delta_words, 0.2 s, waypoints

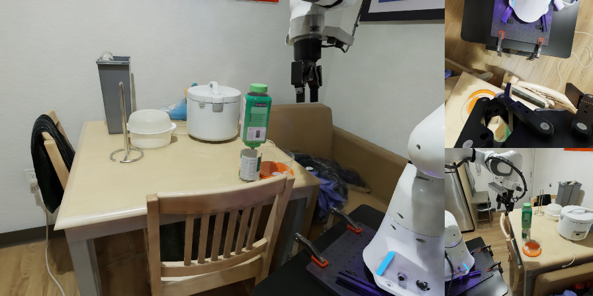R 247 174 723, 10 95 -29, -66 -16 -74, 87. Camera 516, 2 41 91, 100 -6 0

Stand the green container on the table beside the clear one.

R left 25 up 36 away 26 tipaway 8 cw 3 tipleft 4
